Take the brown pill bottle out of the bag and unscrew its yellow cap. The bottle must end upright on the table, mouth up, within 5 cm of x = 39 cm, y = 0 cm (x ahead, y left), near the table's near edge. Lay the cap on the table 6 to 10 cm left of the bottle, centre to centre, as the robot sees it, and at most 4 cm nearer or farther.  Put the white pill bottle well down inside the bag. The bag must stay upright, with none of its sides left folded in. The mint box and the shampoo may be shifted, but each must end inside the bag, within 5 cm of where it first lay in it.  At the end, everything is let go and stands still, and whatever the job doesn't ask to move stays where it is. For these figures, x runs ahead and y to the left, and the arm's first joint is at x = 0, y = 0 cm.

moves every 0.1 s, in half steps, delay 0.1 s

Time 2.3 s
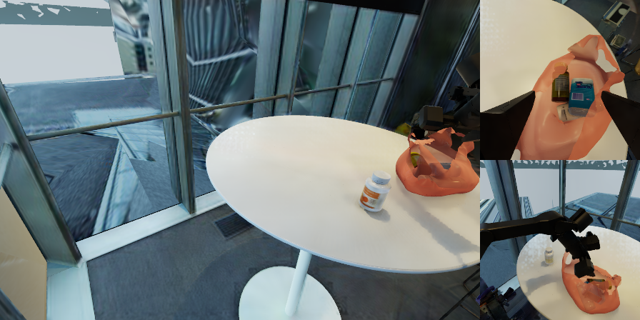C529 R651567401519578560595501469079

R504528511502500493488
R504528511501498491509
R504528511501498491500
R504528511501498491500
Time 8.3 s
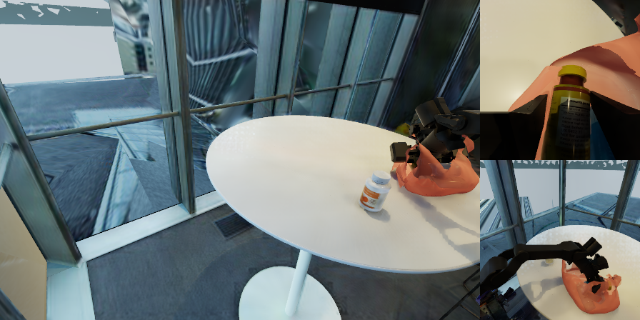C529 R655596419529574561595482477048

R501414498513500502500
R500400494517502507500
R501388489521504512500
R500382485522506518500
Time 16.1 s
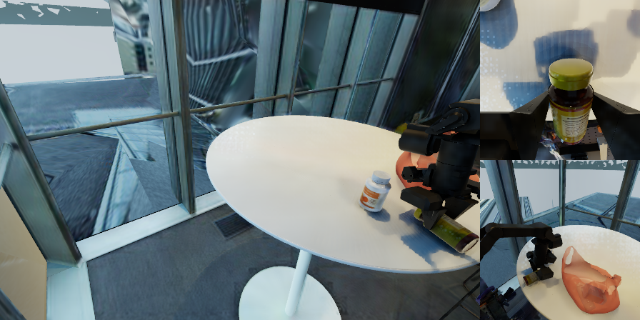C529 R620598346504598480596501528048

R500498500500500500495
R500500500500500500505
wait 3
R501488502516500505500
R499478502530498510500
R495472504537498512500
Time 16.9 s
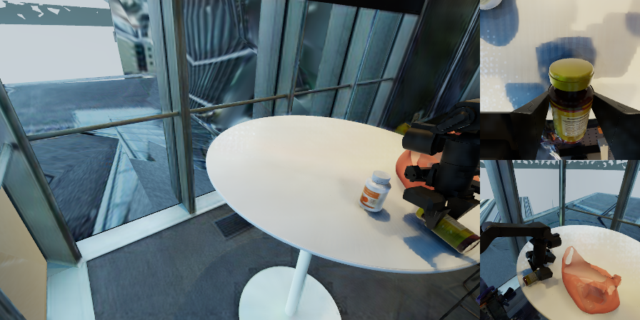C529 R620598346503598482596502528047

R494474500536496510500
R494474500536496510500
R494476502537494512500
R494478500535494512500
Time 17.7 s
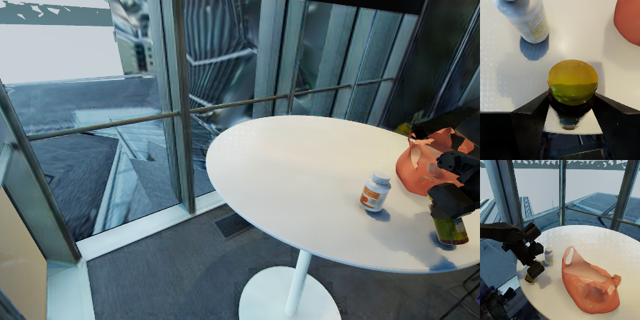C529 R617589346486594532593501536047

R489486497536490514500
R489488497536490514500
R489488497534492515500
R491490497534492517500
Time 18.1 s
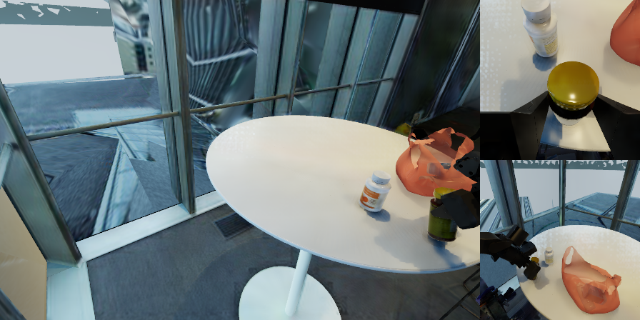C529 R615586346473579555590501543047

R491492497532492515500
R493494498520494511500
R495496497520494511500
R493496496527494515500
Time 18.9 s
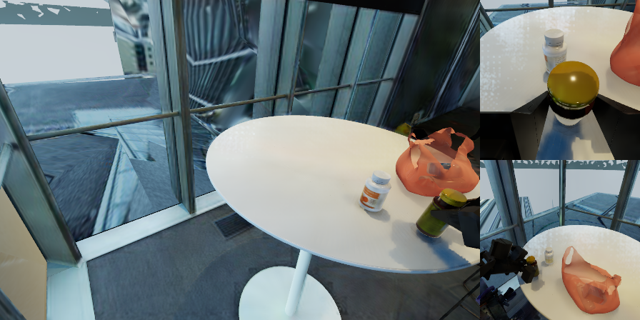C529 R612584345456550575587501550047

R495504497528496516500
R495502497521498512500
R498502499520498511500
R499506498522498512500
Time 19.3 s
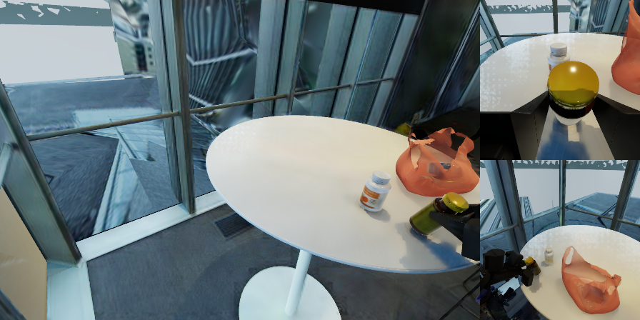C529 R611584345450532581585501552047

R499506498522500512500
R499504498512500507500
hold
R500504500
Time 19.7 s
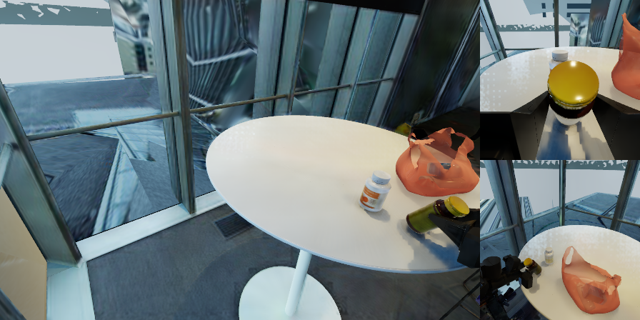C529 R611585345448518584585500553047

hold
hold
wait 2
R500500500500500500516
R500500500501500502516
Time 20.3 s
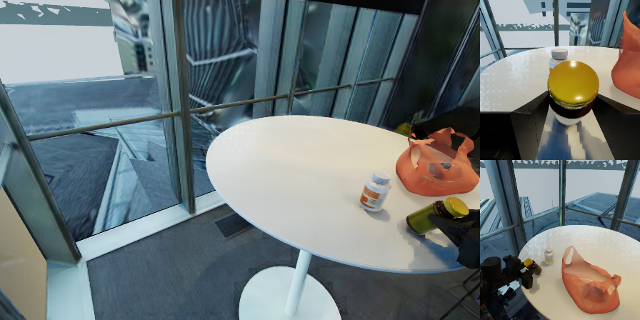C529 R611586345448518584585500553050

R500500500500500500510
hold
hold
hold
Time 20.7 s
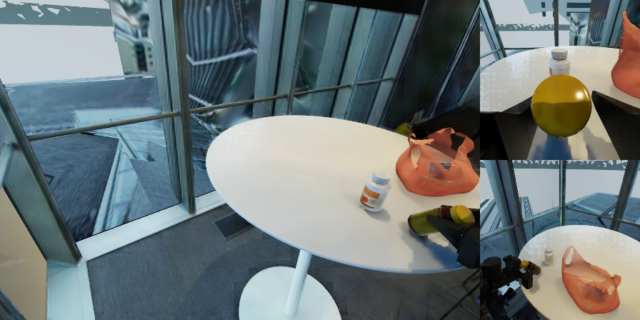C529 R611586345448518584585500553060

hold
hold
R500500500485500492500
R500498500473502485500
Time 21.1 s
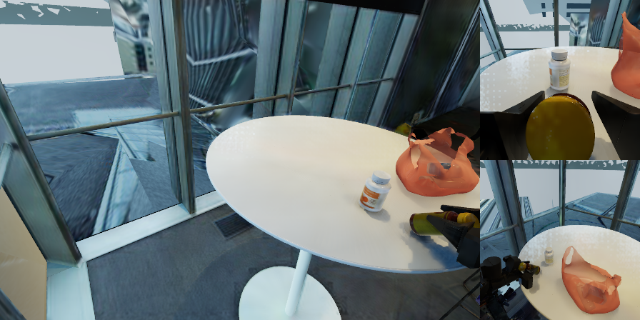C529 R611585345448518584585500553060

R500498500467502481500
R500490500467504481500
R500490500467506481500
R502492499468506483500
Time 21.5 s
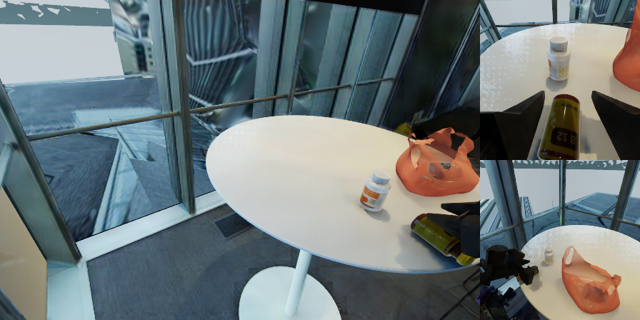C529 R611585345453540578586500552060

R502492499468508483500
R502492499468510483500
R502492499468510483500
R503496497466510483500
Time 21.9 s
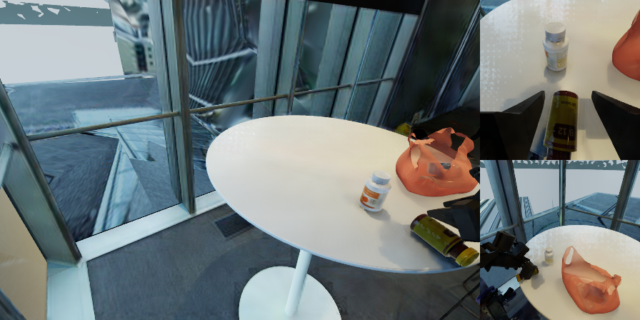C529 R611583345463563568588501547060

R504492499466512485500
R502492499466514485500
R501492498467514487500
R503494497467514487500
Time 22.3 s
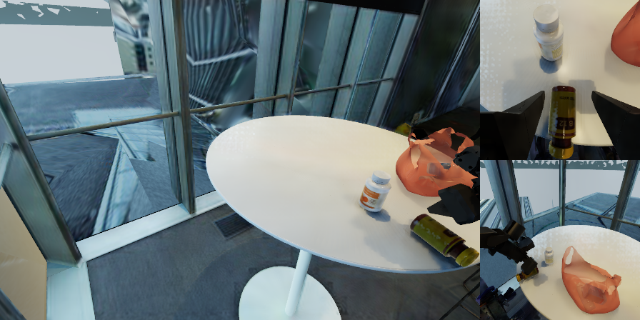C529 R612582344477583552592501538060

R503492497467516489500
R503492497465518490500
R501492498466518492500
R501494496466518492500
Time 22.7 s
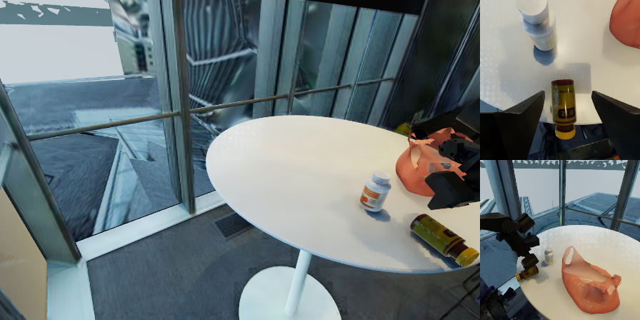C529 R612581344488593536596501529060

R501492496467520494500
R503490497469520495500
R503492497467520495500
R501490496467520495500
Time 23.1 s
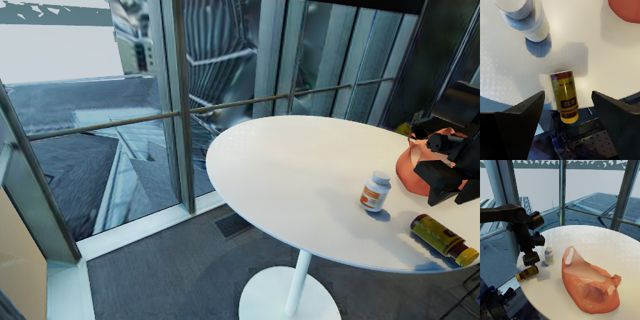C529 R612579343497599512599501514060

R499494498480514498500
R500498500494506500500
hold
hold
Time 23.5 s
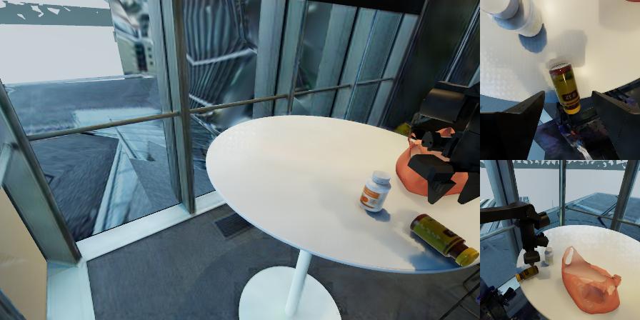C529 R612578343499600500600501505060

hold
R503510495517496501516
R505518490532492503516
R503516491534490502506
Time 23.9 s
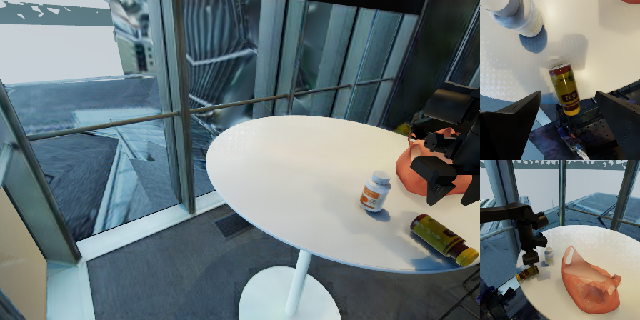C529 R613579342498600507600502507074

R502512493526490503500
R501510496520492504500
R500510494520492502500
R502510493520490502500
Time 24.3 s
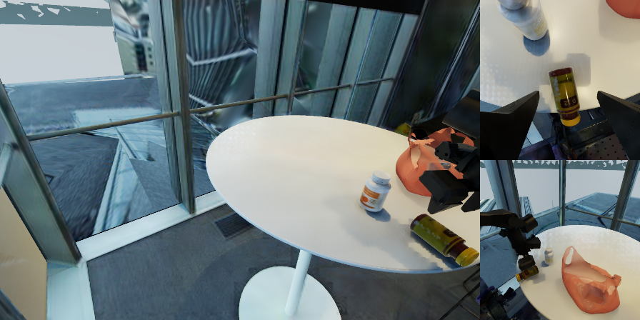C529 R613582340495597524599502514075

R500510492520488502500
R500510494520488504500
R500510494520486504500
R500510494520486504500
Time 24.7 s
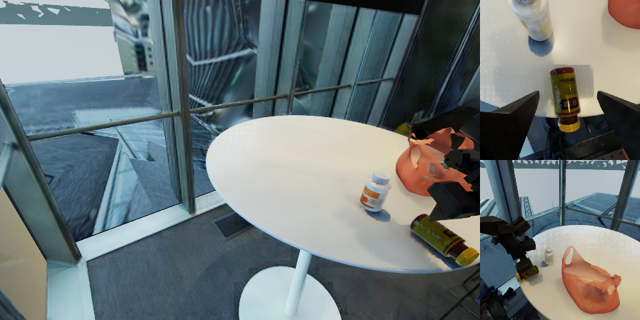C529 R613584339491593535598502521075

R500510494520488504500
R498510494521488506500
R498508494521488506500
R500510494519490507500
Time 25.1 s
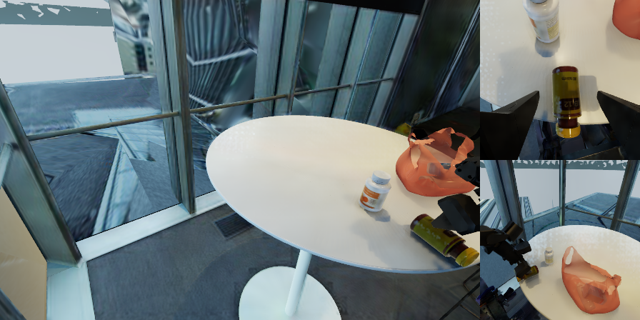C529 R613586338483586548595501531075

R500508494519492507500
R500510494519492507500
R500510494521492506500
R503512495524494509500
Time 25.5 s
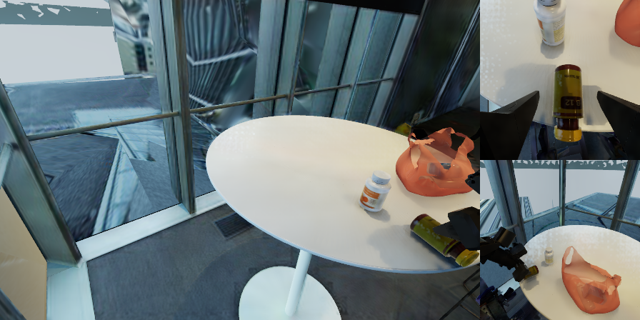C529 R613588336476578558593501537075

R503514495526496511500
R503510495524498511500
R503510497524500509500
R501510498524500509500
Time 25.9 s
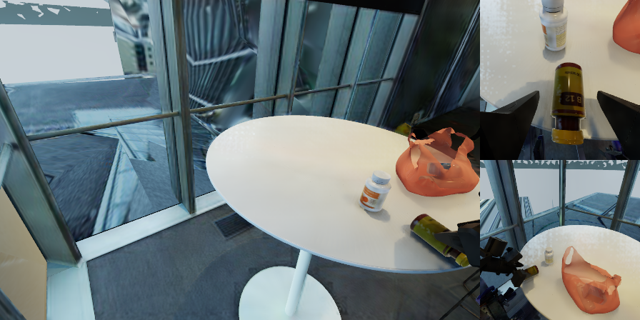C529 R613591336469565569592501540075

R501510498521500508500
R501506498515500508500
R502506499514502506500
R502508499514502506500
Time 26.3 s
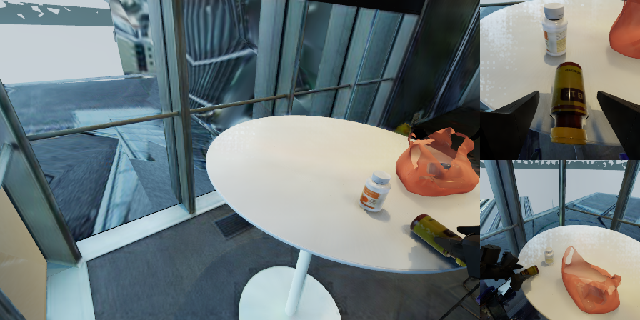C529 R613592335466553577592501540075

R502508499517500507500
R500508500516500505500
R500506500516500505500
R500508500514500506500
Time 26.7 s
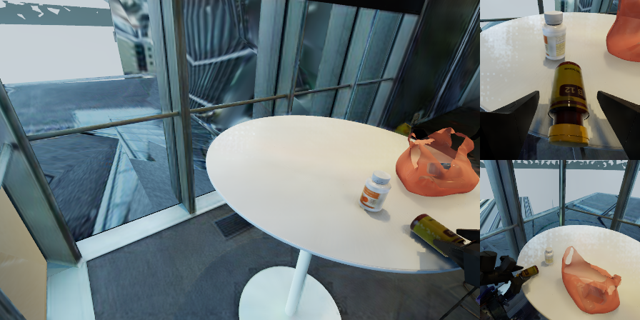C529 R613594335464543583592501540075

R502506499515500508500
R500504500512500507500
R502506499514500504500
R502508499514500506500
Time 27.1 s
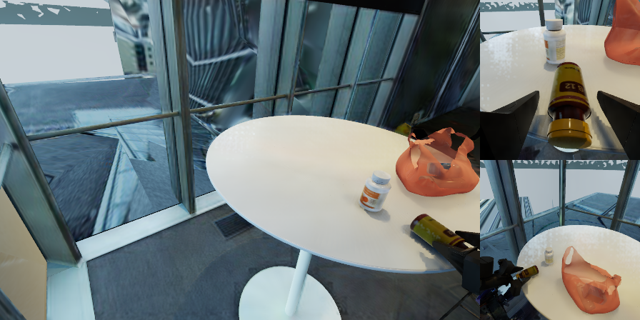C529 R614595335462533587592501540075

R502504499512500505500
R500502500510500505500
R502506499512502505500
R502504499507502504500
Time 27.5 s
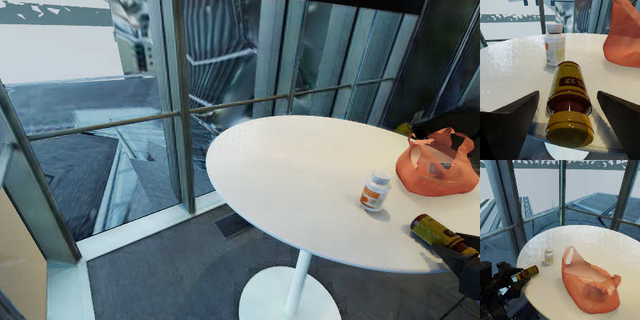C529 R614596335461524589592501540075

hold
hold
hold
hold
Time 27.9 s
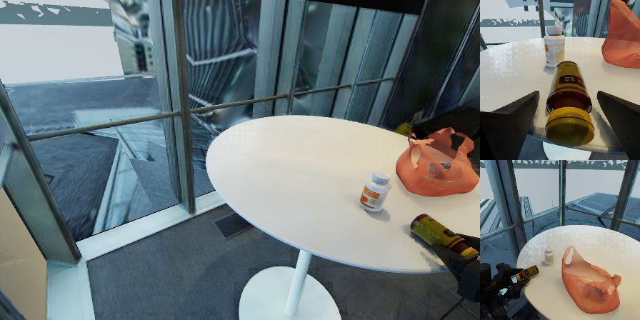C529 R614596335462522590592500539075

hold
R500500500500500500492
R500500500500500500492
R500500500500500500485
R500500500500500500485
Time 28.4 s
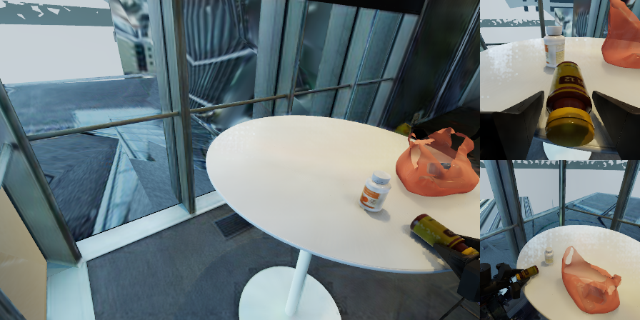C529 R614596335461522590592500539061

R500500500500500500485
R500500500500500500485
R500500500500500500492
R500500500500500500485
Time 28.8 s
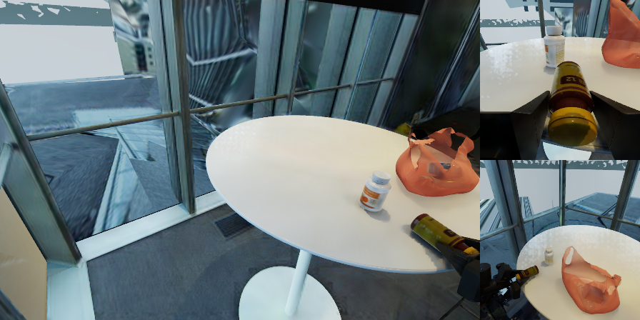C529 R614596335461522590592500539047

R498498501500500500485
R500500500499500498492
R500500500500500500492
R500500500500500500492
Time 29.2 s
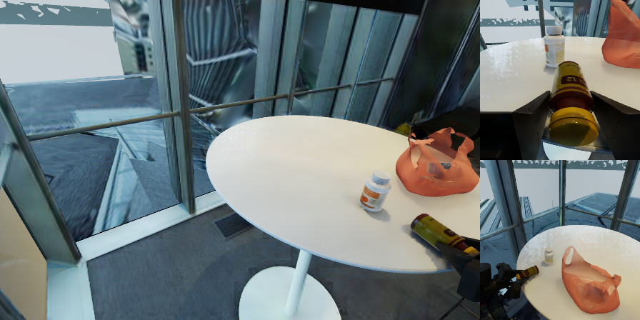C529 R614596335462522590592500539046

hold
hold
hold
hold
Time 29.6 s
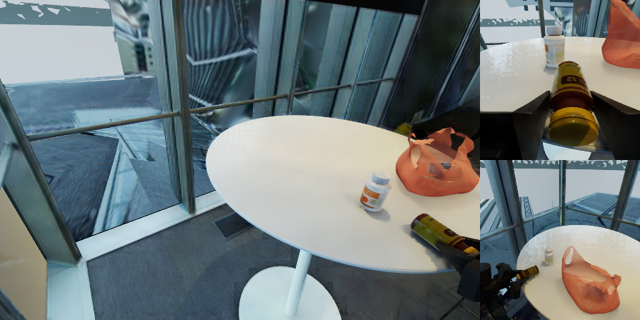C529 R614596335462522590592500539046

R500492500486500494490
R501484502471500488490
R501484502462502485490
R499478504462502486490
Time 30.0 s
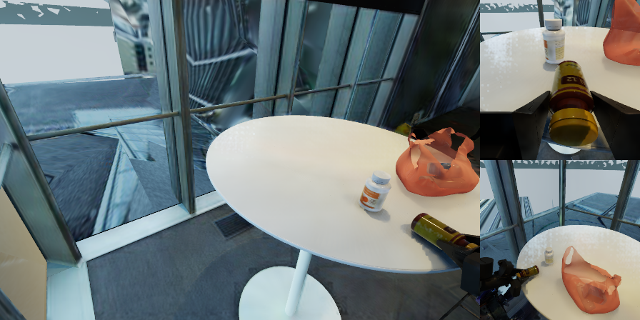C529 R614595336463535586592500539046

R497476505465504488490
R499480504462504486490
R498482507462506486490
R500484508463506488490
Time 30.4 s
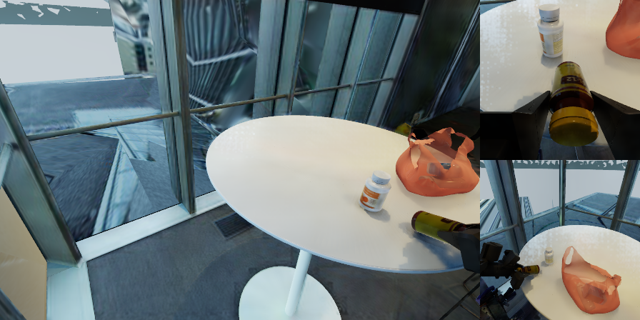C529 R613590337470559575593501536046

R498486507464508490490
R500488508463508488490
R500488506463510488490
R500490508464512490490
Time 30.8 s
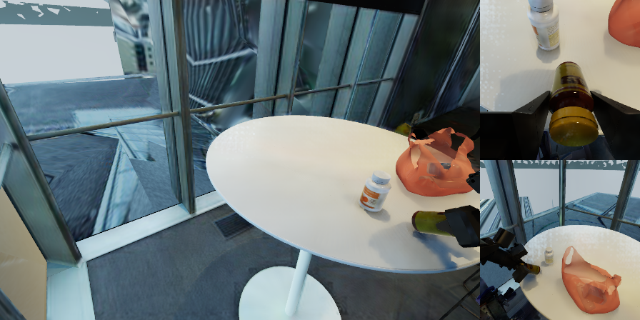C529 R613588338479579558595503530046

R500490506464512492490
R500492506462512493490
R500492506462512493490
R500494506462514493490
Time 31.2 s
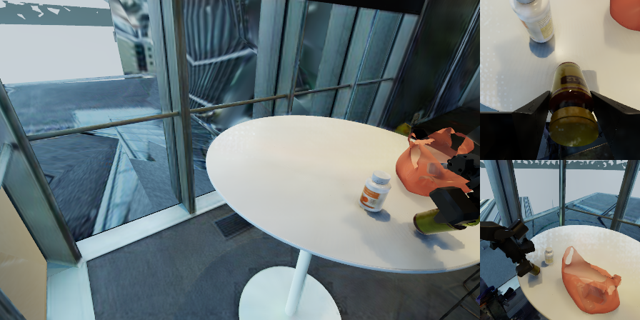C529 R613586339488592537598504521046

R502496506463516495490
R499498504463516497490
R499500502464516499490
R498506501464516499490
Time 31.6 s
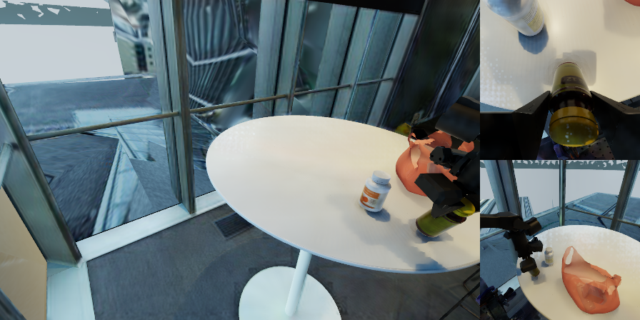C529 R613585341495599513599504510046

R500508500464518499490
R500508500465518500490
R500506500467518502490
R499508498468518504490
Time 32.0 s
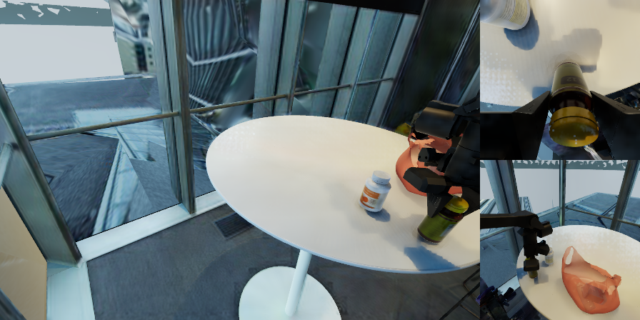C529 R613586341495599490600504496046

R499506498478512503490
R499504498490506501490
hold
hold
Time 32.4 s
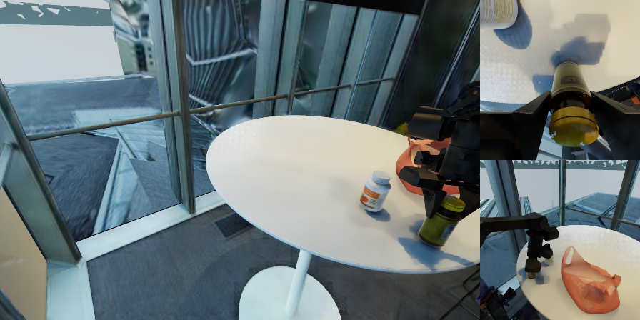C529 R613587341493597478599505488046

hold
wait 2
R500502500500500500517
R500504500500500500517
R500504500500500500514
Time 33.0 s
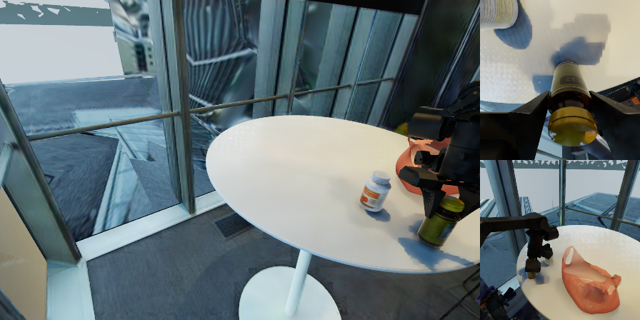C529 R613588341493597478599505488057

hold
R500488500510500497500
R502474499517500495500
R502468499521500494500
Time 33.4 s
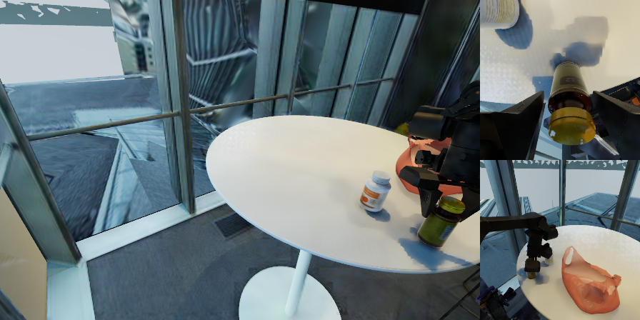C529 R613586341493598481599504488063

R502470501521502494500
R502468501524502495500
R502468501524500495500
R502482499513500496500
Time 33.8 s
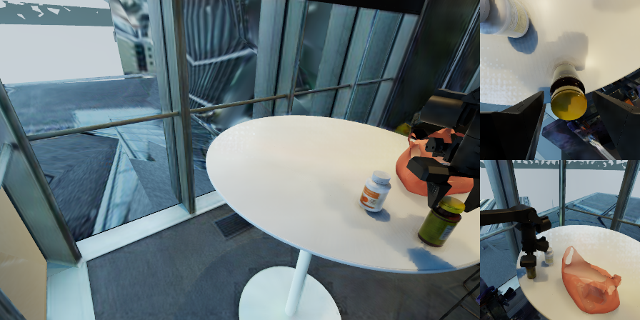C529 R613580341497600497599502488063

R500494500
hold
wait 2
R497500497500500500492
R496500493500500500492
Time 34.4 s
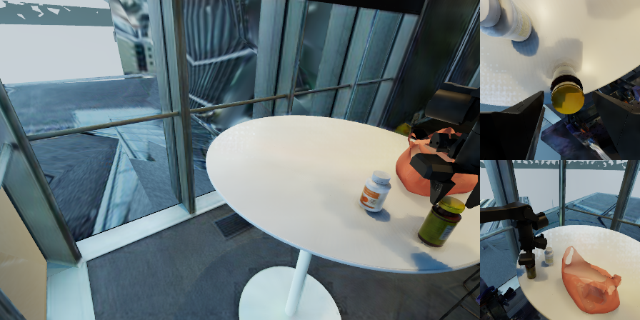C529 R614578341499600501599501489063

R496500495500500500485
R498500499500500500485
R500500500500500500485
R500500500500500500485
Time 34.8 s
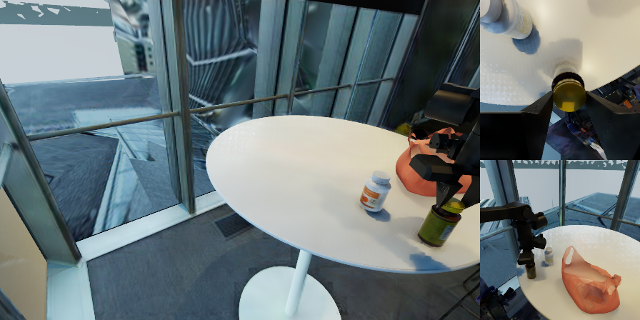C529 R613578340499600501599501489038

R500500500500500500492
R500500500500500500485
R500500500500500500492
R500500500500500500492
